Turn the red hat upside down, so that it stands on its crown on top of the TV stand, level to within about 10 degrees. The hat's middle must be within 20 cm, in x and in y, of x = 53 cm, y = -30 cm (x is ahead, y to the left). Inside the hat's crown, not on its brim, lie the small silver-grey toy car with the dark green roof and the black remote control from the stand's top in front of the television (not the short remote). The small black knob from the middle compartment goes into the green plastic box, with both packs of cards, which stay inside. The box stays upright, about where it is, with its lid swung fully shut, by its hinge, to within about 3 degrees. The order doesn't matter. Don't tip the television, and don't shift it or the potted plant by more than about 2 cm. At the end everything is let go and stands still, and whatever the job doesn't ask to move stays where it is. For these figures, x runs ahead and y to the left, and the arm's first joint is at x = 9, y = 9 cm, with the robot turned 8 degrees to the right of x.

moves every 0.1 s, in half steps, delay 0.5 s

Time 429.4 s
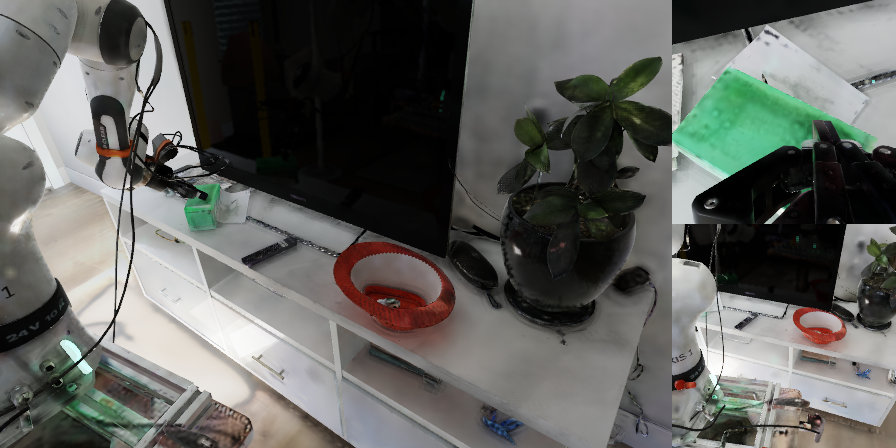C533 R392648531562569537553498415000e395514438

R573470408479498527540
R567476412479498525533
R563478414479498525525
R561482416479498525516
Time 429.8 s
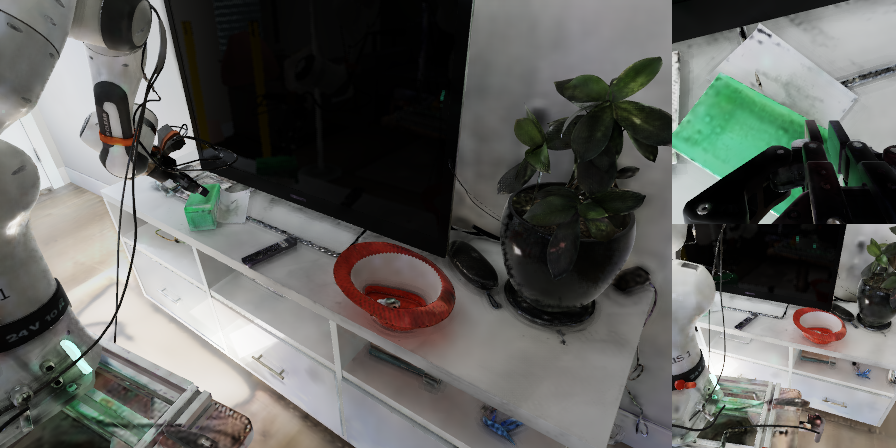C533 R396643528553578534555499416016e402508433

R561484416479498525508
R542482433483498517500e521464455
R542486433483498515500e519468457
R542490431483498517500
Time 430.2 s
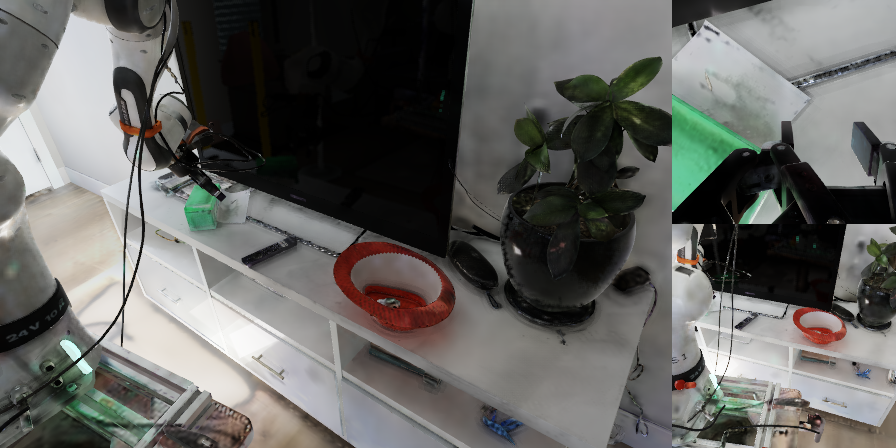C533 R408642518540588527556500417050e413501425

R551496424481498519500
R540494435485498516500
R542496433487498516500
R538502431485496518500
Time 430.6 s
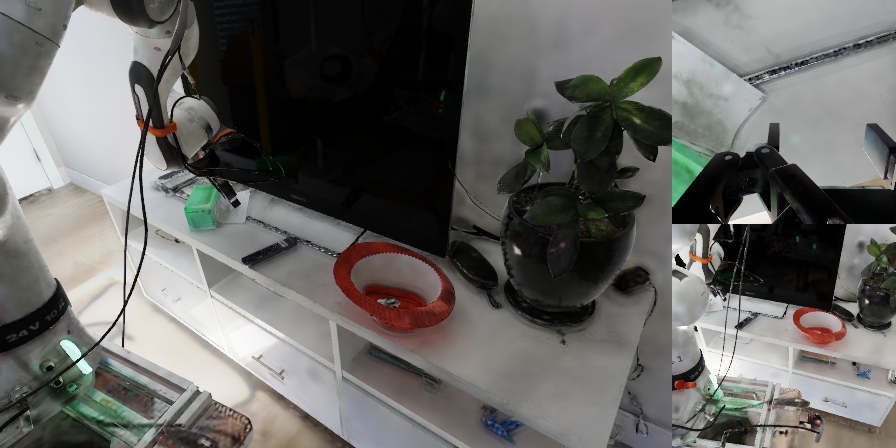C533 R419642509527594519556501417063e422499418

R540506427485496518500
R530506439487496516500
R522510445487498516500
R512510452487498516500
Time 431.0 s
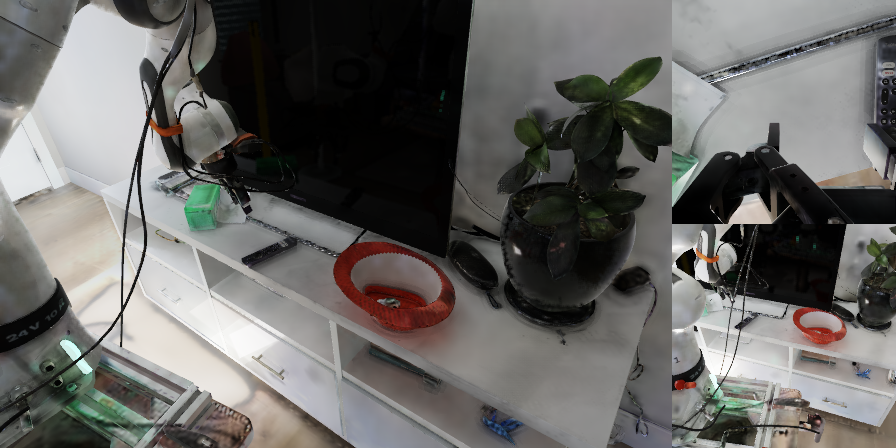C533 R428644501518597513557500418063e428499412

R507508458488498514500
R505506460488498512500
R505504464488498510500
R501502466488498508500
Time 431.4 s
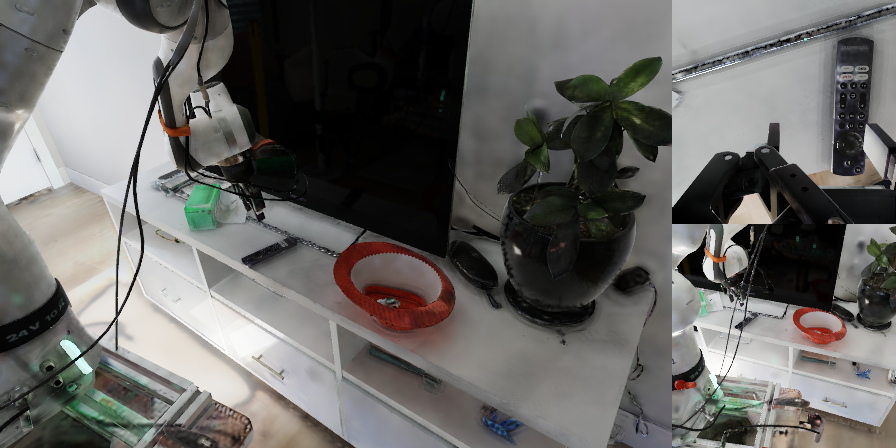C533 R437645493511599508558500418063e434499406

R499502470488498506500
R499500472488498506500
R499500472488498506500
R499500472488498506500
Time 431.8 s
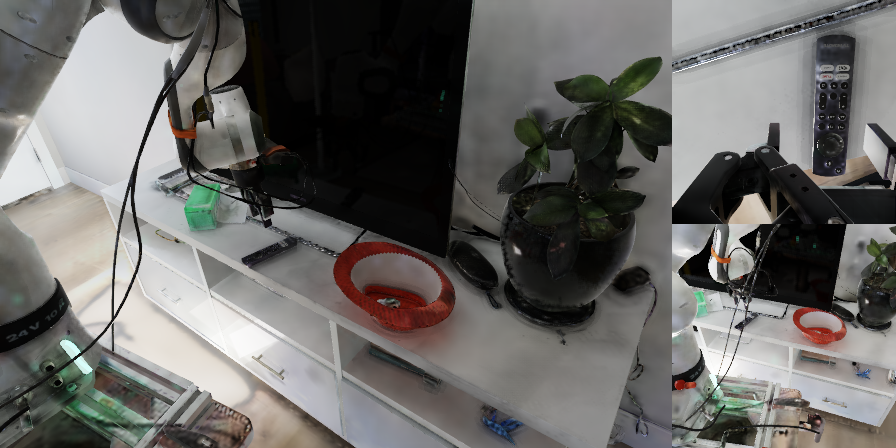C533 R441647488505600506558502418063e438501402

R497500476488498506500
R493498482490498504500
R490496486490498504500
R488496488490498502500
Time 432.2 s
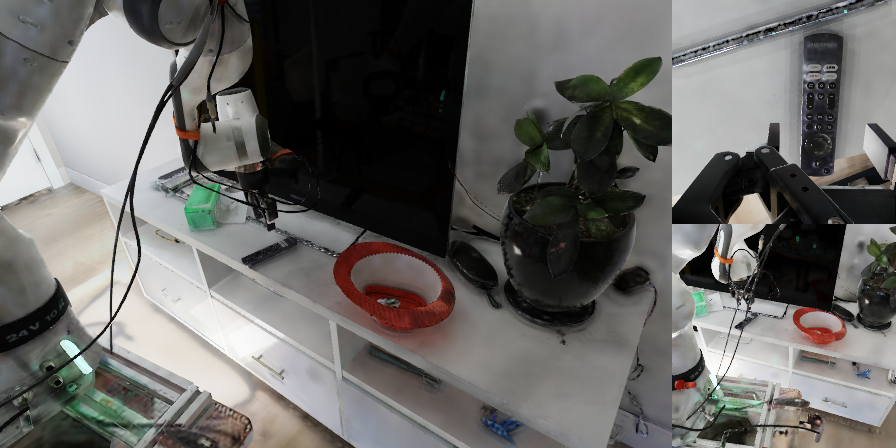C533 R443648486502600505558503419063e440502400

R488494488490498502500
R490494488490498502500
R492494490492498502500
R496496492
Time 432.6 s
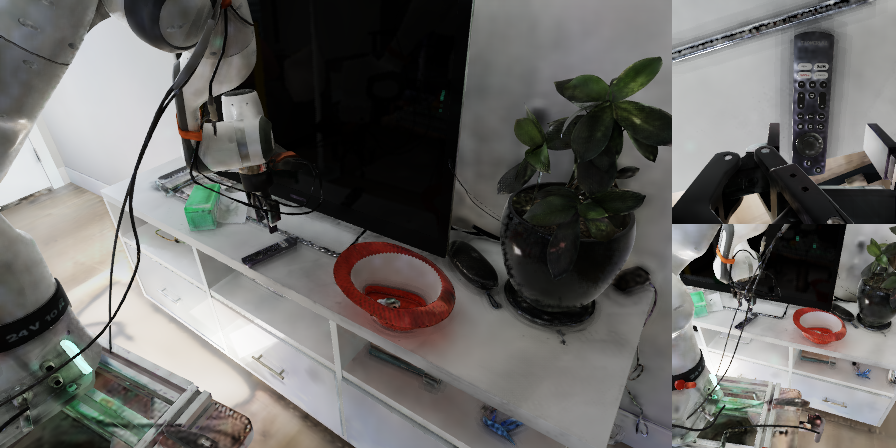C533 R444649484501600504558503419063e441502399

R500498494
R502498496
R502498498
hold
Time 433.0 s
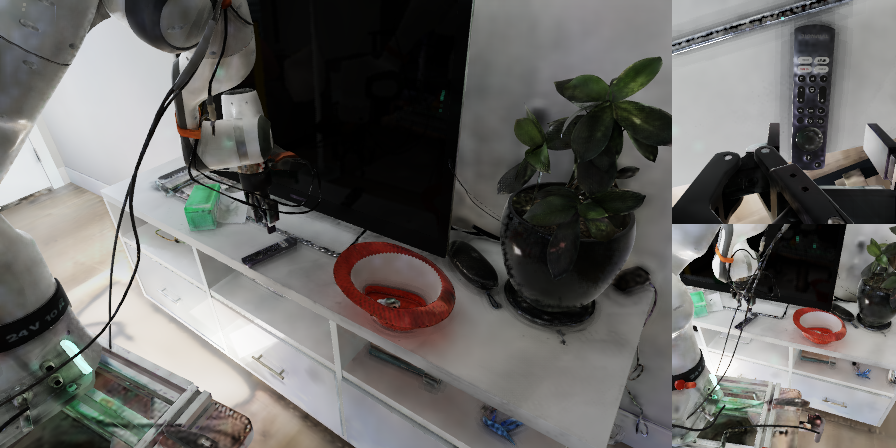C533 R443649484500600502559502419063e441502399

hold
hold
R502528502
R504556504
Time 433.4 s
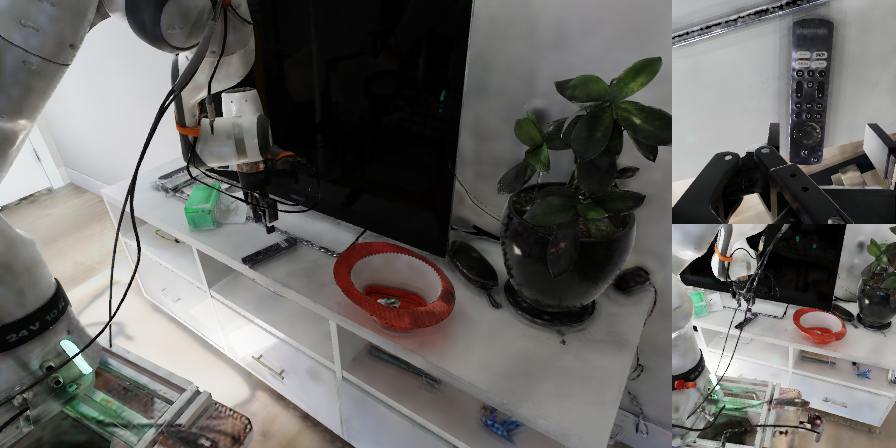C533 R443648483499600500559500419063e441502399

R504576506500502498500
R504586512
R499584518
R499574522506502498500
R499556522508504498500
R501548518508504498500
R501540516508504498500
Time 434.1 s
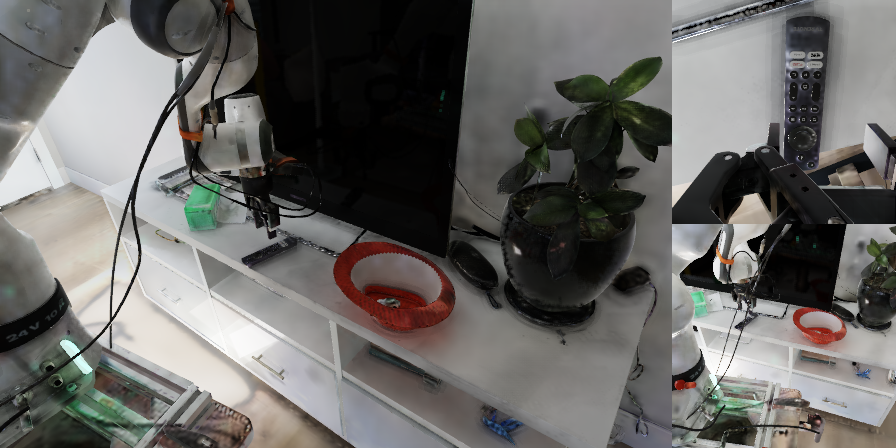C533 R443653481499600498559499419063e442505400

R502538514506502498500
R500536514506502496500
R498536514506502496500
R496538514506502496500
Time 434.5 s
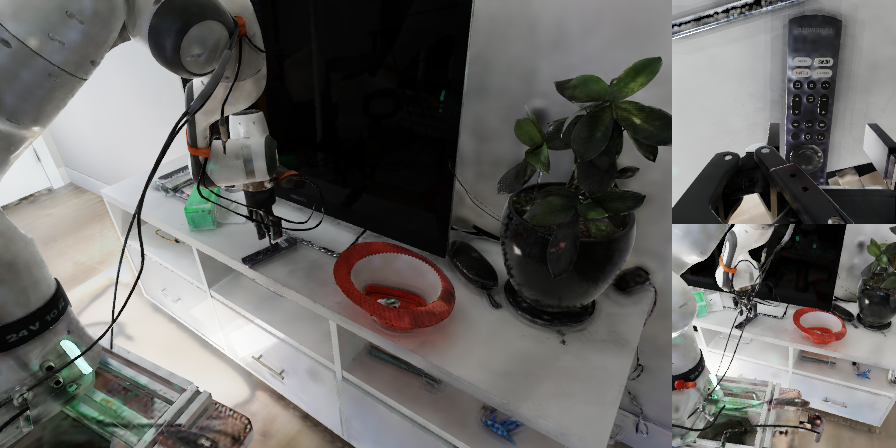C533 R443662482499600497559498420063e444511404

R496534514506502498500
R496530514506502498500
R498524512508504498500
R498520512508502498500
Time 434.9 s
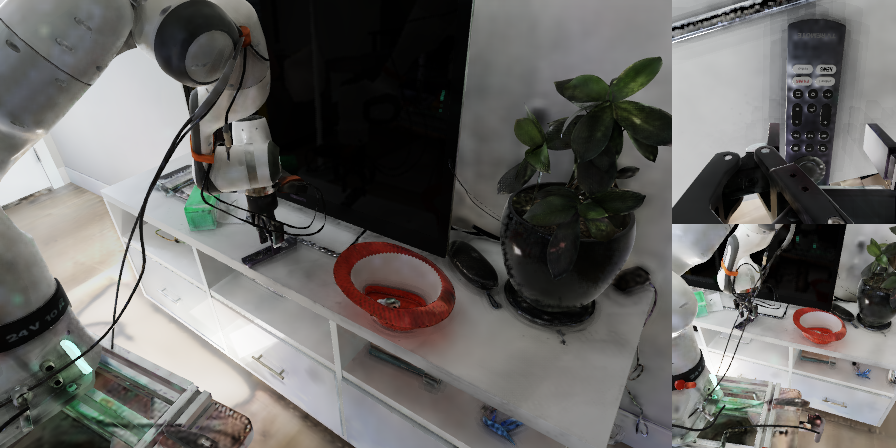C533 R444665482499600497559498419063e444514405

R498516510506502496500
R498516510506502496460
R498516510506502498460
R496514508506502498460
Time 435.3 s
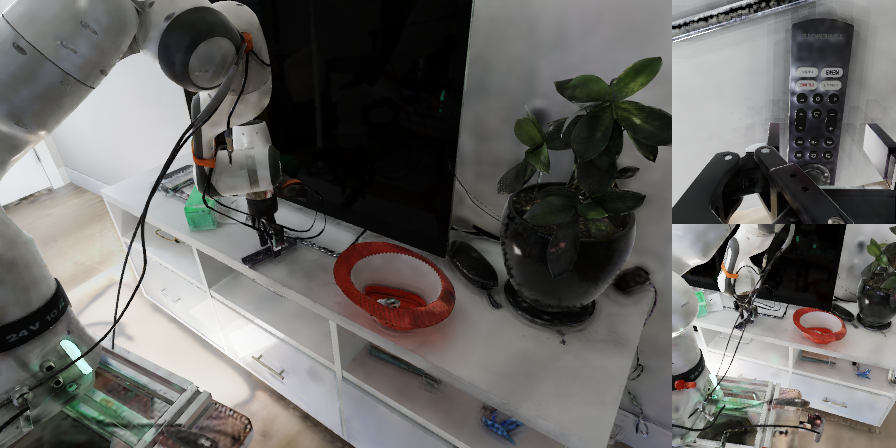C533 R443667483499600497559498419063e445516406

R498510506504502500460
R500506502502502500460
R500504500500502500462
R500504500500500500462
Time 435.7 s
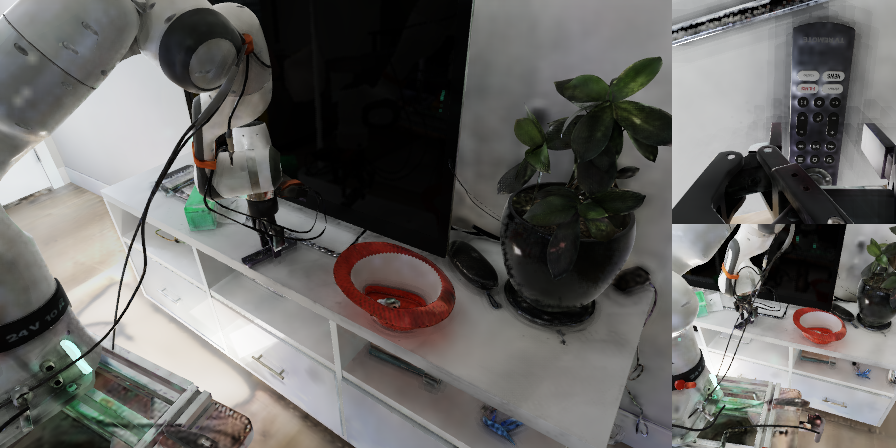C533 R444668483499600498559499419055e445517407

R500504500500500500462
R500504500
R500504500
R500504500
